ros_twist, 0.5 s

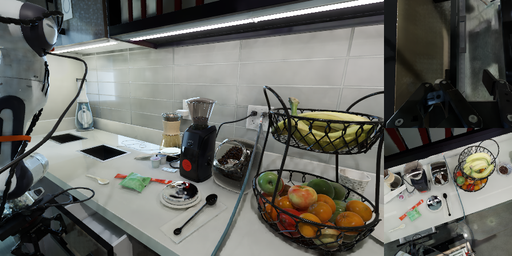R 228 148 -132, 30 -39 -87, -94 4 -34, 52. Camera 13 -479 402, 84 49 -22, 51 -86 3

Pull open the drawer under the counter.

twist: {linear: {x: -0.002, y: 0.002, z: 0.004}, angular: {x: 0.00, y: 0.01, z: 0.00}}
gripper: {position: 0.052}
